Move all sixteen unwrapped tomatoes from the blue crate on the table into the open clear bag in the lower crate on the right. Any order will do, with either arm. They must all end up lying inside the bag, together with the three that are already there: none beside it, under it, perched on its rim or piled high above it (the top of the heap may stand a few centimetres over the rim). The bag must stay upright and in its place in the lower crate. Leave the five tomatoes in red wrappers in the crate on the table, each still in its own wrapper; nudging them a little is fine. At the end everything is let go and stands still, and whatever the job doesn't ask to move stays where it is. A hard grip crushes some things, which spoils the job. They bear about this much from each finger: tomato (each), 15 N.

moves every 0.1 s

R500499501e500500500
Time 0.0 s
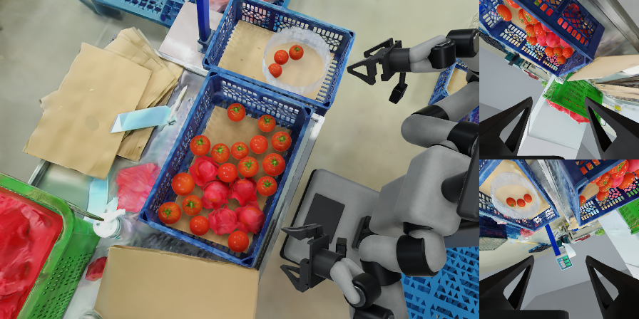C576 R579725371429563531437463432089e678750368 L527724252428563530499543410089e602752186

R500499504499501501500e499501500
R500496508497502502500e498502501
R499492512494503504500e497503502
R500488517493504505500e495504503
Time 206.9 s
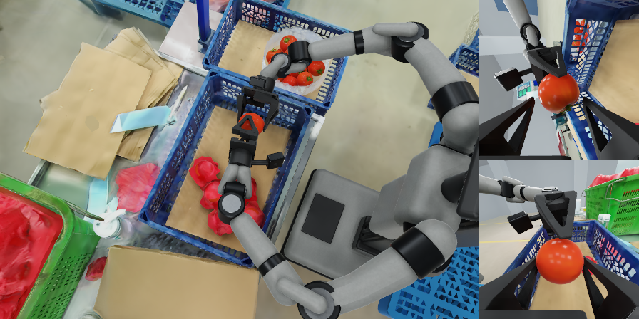C576 R511749336471509405405511530071e613718382 L508746333515536592492593464082e546710223

R515489554505502498500 L493468462500498502500
R520491566510505496500 L492466459500500500500
R522496569515506495500 L493467462500502499500
R525505569520507493500 L494477474
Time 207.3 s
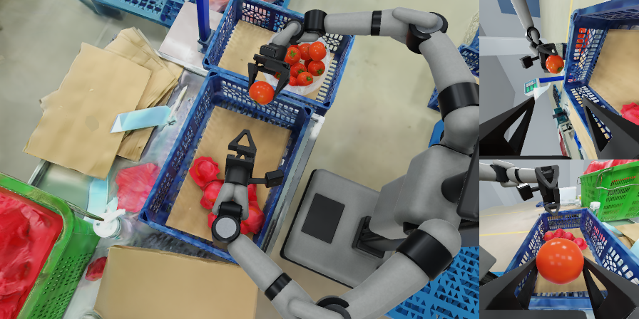C576 R518748360466526410408511538071e620711384 L506733319517535592493594466082e551704216

R524510568522508492500 L496485484
R523518565524509490500 L498494492
R522526564525510489500 L499498496
R521533562527512489500
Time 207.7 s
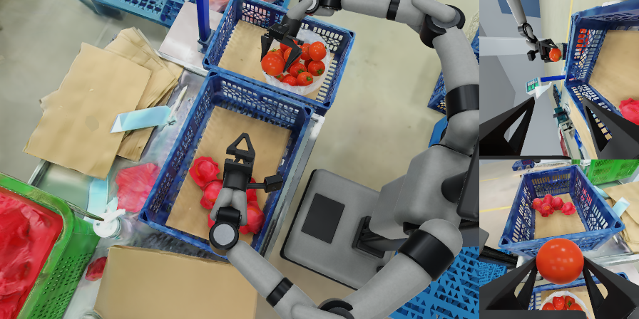C576 R527757386463560429415508552071e626704383 L505731317517535592493594466082e552702215

R518535561528513490500
R517535561528514490500
R516535561528515491500
R517537559527515491500
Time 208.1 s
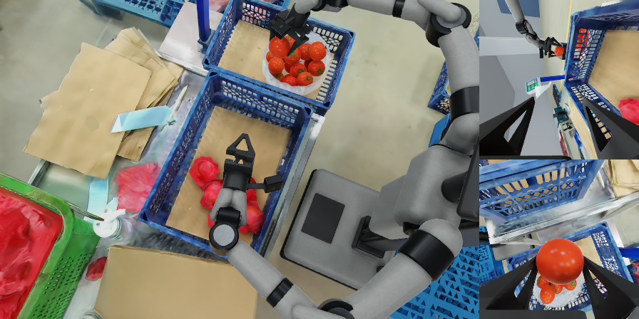C576 R535772411463587467427495569071e627702382 L505731316517536592493593465082e552702215

R516538558526515491500
R512544553523515491500
R507549543521513492500
R502555529516511493500
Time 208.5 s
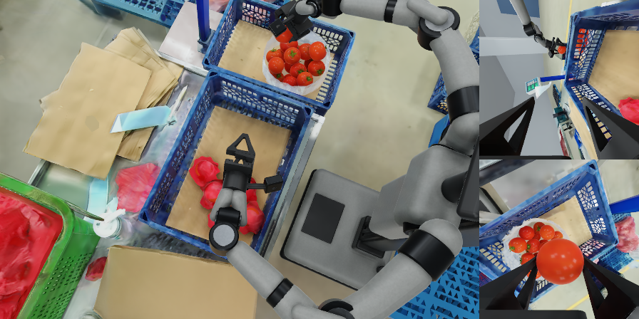C576 R539788432470595505442478578071e622706382 L505731316517536592492593465082e552702215

R501559519512509493500
R498553510509506495500
R495546506507505497500
R494537504505504498500
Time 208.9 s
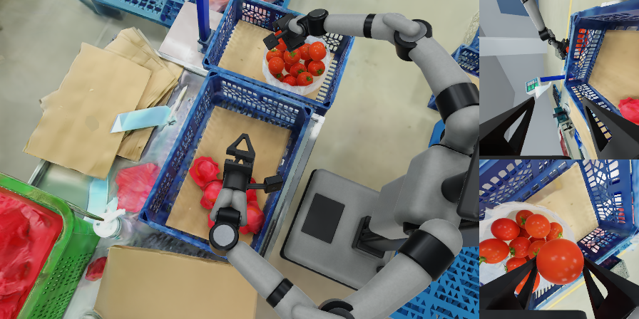C576 R540808437478596519447472580071e612717381 L505731316517536592492593465082e552702215

R494531504504503499500
R496528502
R497525501501501499500
R497520501
